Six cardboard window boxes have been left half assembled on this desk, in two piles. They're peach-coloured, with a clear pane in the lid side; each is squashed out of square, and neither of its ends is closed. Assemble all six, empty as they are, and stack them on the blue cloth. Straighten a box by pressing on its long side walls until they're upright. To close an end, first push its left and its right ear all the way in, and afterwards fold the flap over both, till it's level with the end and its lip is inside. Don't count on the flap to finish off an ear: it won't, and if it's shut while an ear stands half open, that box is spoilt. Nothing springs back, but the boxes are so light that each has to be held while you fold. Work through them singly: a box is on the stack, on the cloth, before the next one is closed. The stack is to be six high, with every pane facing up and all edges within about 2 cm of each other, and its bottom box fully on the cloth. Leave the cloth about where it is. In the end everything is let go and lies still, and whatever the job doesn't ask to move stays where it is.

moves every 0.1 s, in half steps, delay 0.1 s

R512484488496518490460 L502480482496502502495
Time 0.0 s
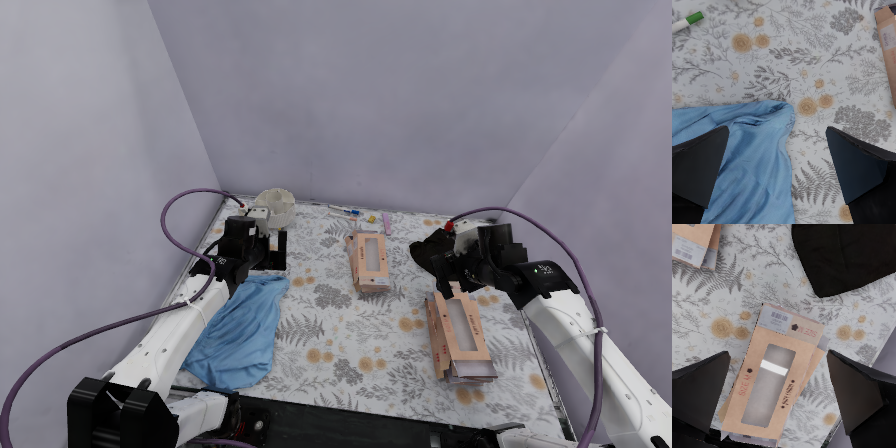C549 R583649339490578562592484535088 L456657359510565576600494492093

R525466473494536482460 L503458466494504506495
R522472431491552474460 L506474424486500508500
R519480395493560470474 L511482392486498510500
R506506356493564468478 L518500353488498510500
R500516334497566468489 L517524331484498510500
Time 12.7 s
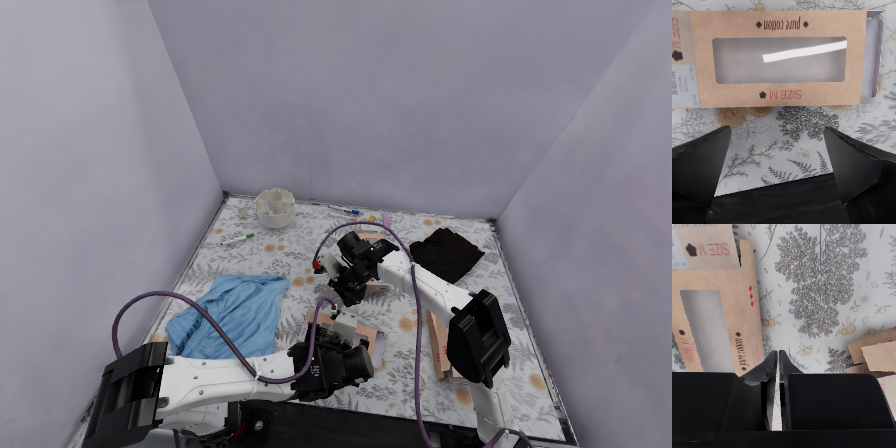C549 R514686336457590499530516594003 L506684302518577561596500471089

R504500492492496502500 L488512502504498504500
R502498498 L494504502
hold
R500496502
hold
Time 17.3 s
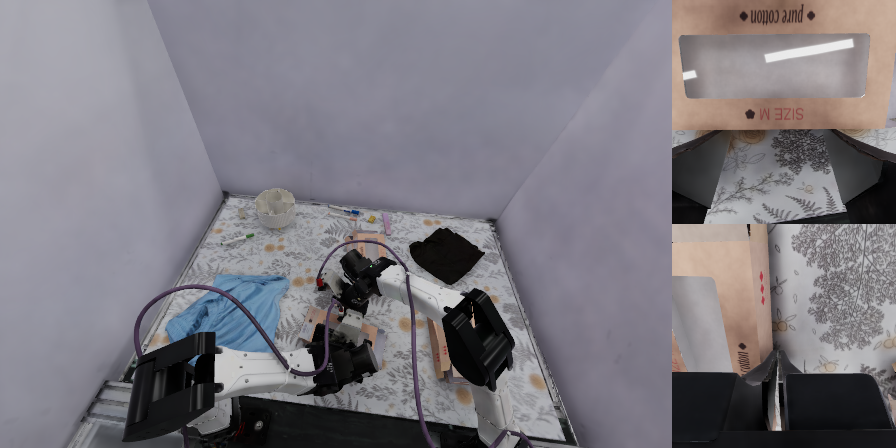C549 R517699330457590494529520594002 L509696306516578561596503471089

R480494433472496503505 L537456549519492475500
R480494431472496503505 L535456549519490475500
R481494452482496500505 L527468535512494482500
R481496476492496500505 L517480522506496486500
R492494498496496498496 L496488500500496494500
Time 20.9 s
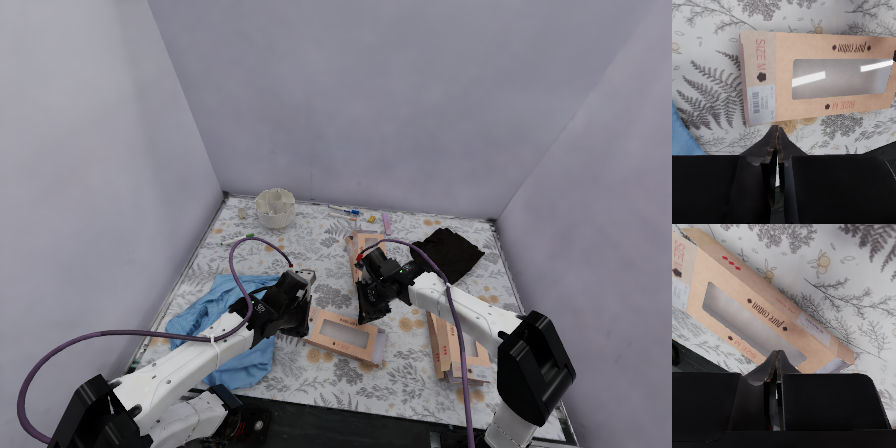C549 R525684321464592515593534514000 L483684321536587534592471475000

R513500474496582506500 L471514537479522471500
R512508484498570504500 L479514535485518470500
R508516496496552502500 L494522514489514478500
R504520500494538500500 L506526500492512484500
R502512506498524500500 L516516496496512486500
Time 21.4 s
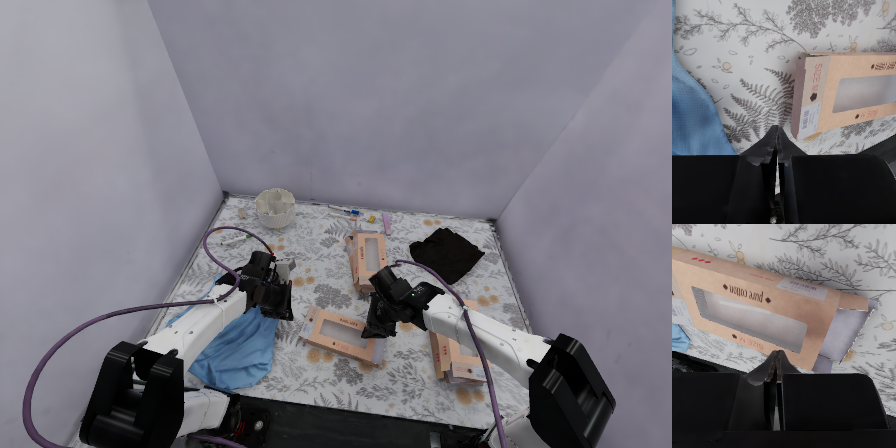C549 R527686314468593520591536479000 L475688327543587525590461479000

R504512506500516500500 L518510496498510486500
R506512506502512498500 L518510494498510486500
R506512504502510496500 L516508494498510486500
R506514502502508496500 L516508494498510488500
R506514502502508496500 L516508494498508488500
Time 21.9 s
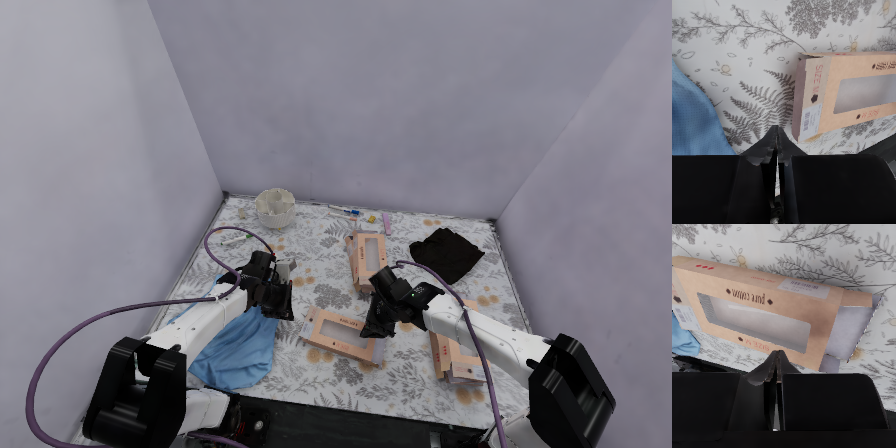C549 R526685315467592520589537475000 L476688328545586524589460477000

R508514504502508496500 L514508492498506490500
R508510502502506496500 L510506492498506490500
R504504504 L506506492498504494500
L502504494
L502502496
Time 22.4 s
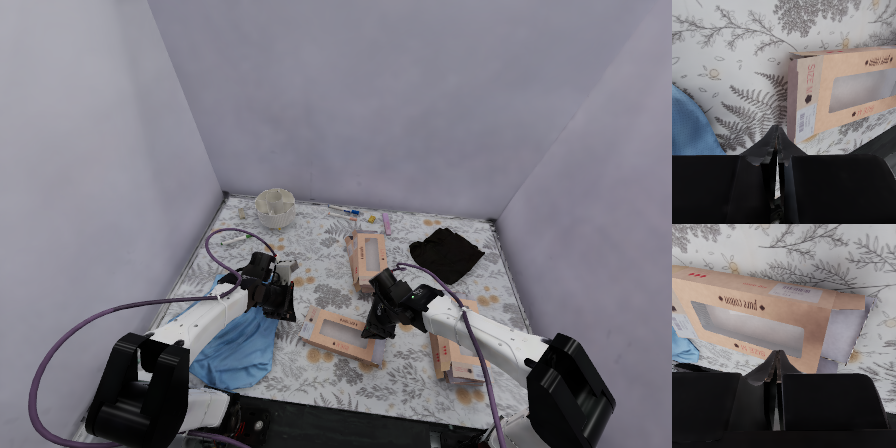C549 R527687315470593522589536471000 L477689327550584522586456474000

hold
hold
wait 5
R498516498500496500500 L510528512500498498500
R498534498 L521556521
R502542496498496496500 L535558519496498490500
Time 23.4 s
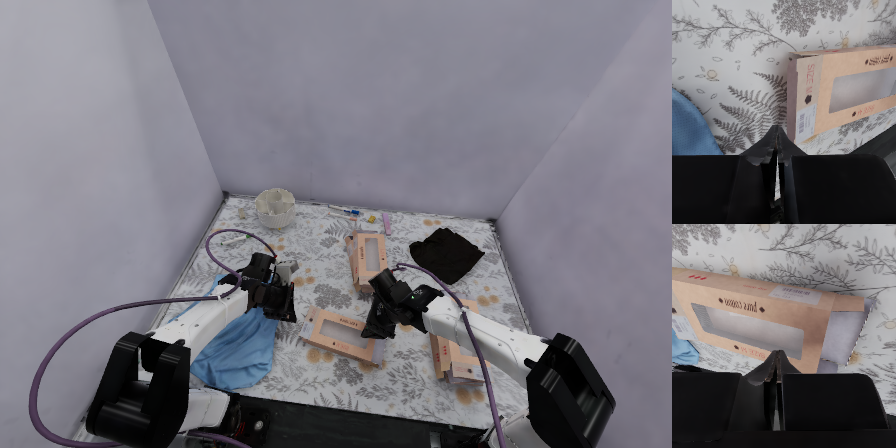C549 R527688315470593522589536472000 L478692327550584522586455474000

R506544494496496494500 L548544515494498482500
R514540494496498490500 L548518511495496480500
R522538489494498486500 L544504505495496478500
R522528487496498488500 L530482509500494492500
R522524487498498490500 L518464516504492504500
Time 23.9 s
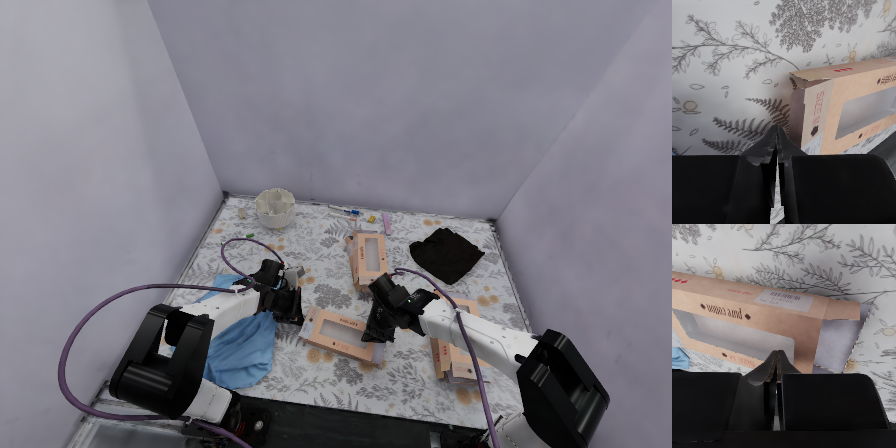C549 R528692314471593521590534471000 L484699328555581519583449478000

R524524487498498490500 L518450516508492512500
R526526485496500488500 L516438518512492516500
R526526487496500488500 L520436517514492516500
R526526485494500488500 L524440515514494518500
R526526485494500488500 L532448513512496514500
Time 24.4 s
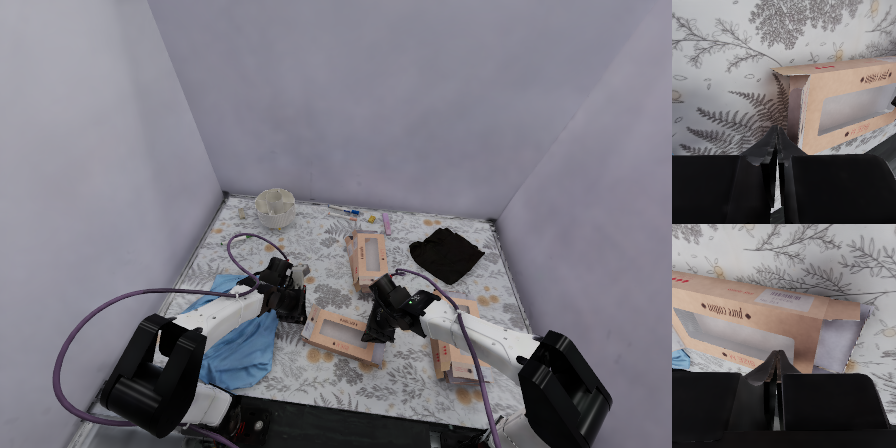C549 R528692314470593522589535472000 L486693327547586522588458477000

R526526485494500486500 L538452511512498512500
R526526485494500486500 L538458503508504502500
R526526485494500486500 L536460495504510494500
R526526485494500488500 L513458540497504478500
R526524487494500488500 L498456582491498464500
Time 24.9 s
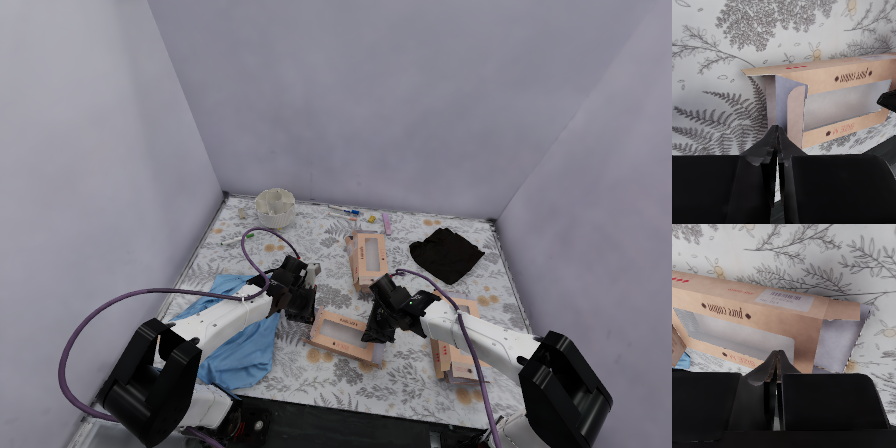C549 R528692314470593522589536472000 L491689327547586521587459473000

R526524487494500488500 L509478616489498460500
R524524487494500486500 L517510630493498468500
R526524487494500486500 L530516581497506480500
R526524487494500486500 L529498545504508484500
R524524487494500486500 L521474525510506488500
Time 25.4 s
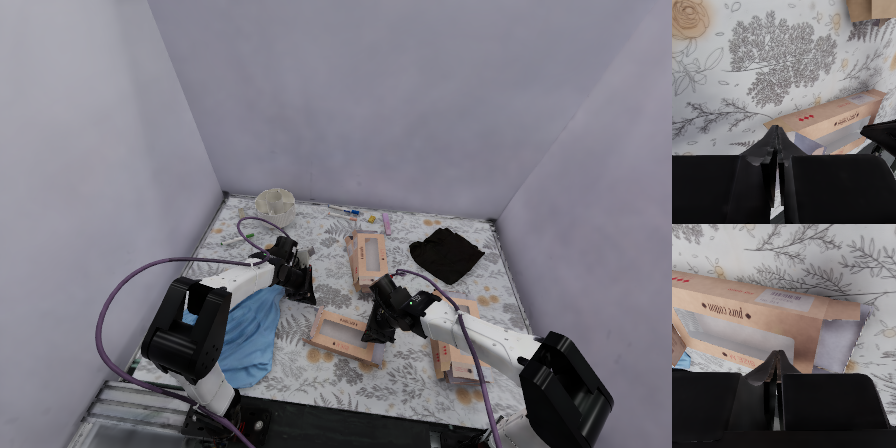C549 R528692314470593522589536472000 L491694342556581515582446481000

R524524487494500488500 L517468526512504490500
R524524487494500488500 L513470524512504494500
R524524487494500488500 L511470524512502494500
R524524487494500486500 L509474522510502496500
R526526485494500486500 L506482512506502496500
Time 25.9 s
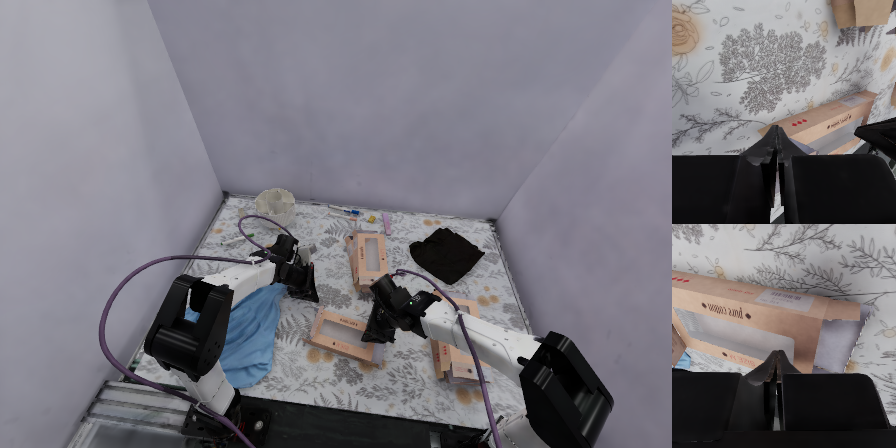C549 R528692314470593522589536472000 L493691344559579517580444478000

R526524487494500486500 L502490506
R524524487494500486500 L500496500
R526524487494500486500
R524524487494500486500
R524524487494500488500
R524524487494500488500 L498528496498498502500
R524524487494500488500 L500558492496498502500
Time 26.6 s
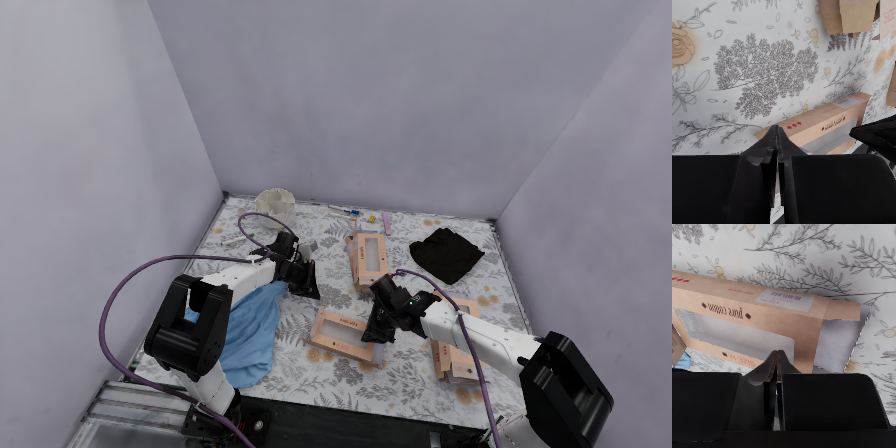C549 R528692314470593522589536472000 L494690345561578518579444476000

R526524487494500486500 L500572482494498504500
R526524487494500486500 L497586466488498506500
R526526487494500486500 L495568454488498506500
R524524487494500486500 L491544450492496506500
R524524487494500486500 L489530444494496504500
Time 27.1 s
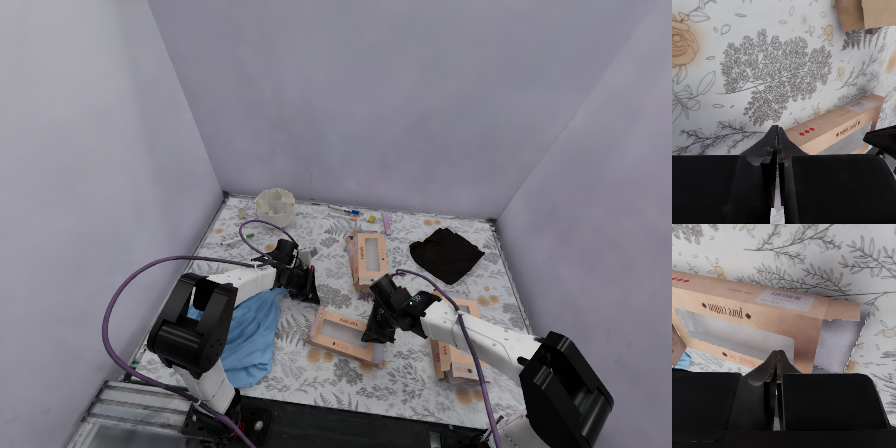C549 R528692314470593522589536472000 L493698341561578518579444476000

R524524487494500486500 L487518444496494504500
R524524487494500488500 L489516452498492506500
R524524487494500488500 L491524458496490510500
R524524487494500488500 L503528464494492510500
R524524487494500486500 L509530468494494510500
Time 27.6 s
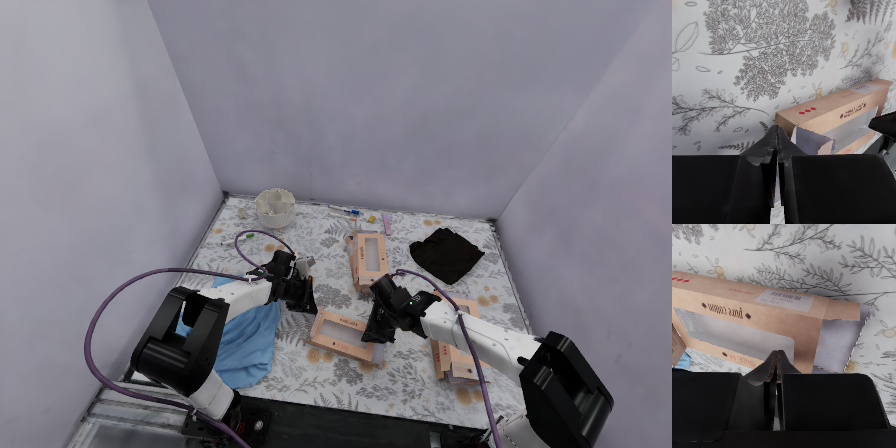C549 R528692314470593522589536472000 L493697335560577520579444476000

R526524487494500486500 L513526472494496510500
R526524487494500486500 L511524474494496508500
R524524487494500486500 L505526466492502508500
R524524487494500486500 L501528454488506506500
R524524487494500488500 L468510439482504502500
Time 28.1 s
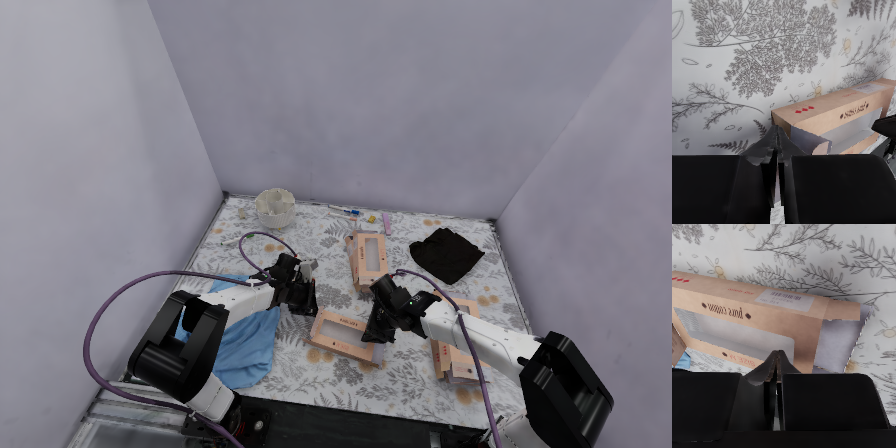C549 R528692314470593522589536472000 L494698334558579522581447475000

R524524487494500488500 L436492422476502499500
R524524487494500488500 L427478392478500499500
R524524487494500486500 L431470378484498500500
R526524487494500486500 L454494363488502502500
R526524487494500486500 L466516363488504502500
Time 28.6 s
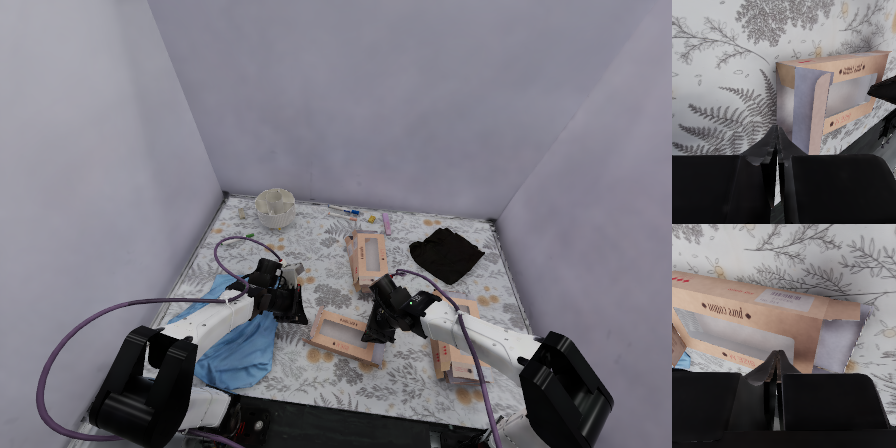C549 R528692314470593522589536472000 L484689320561576524579444475000

R524524487494500486500 L475556393486502504500
R524524487494500488500 L484580420486502504500
R524524487494500488500 L497570478488502504500
R524524487494500486500 L511546528492502502500
R526524487494500486500 L518526558496500502500
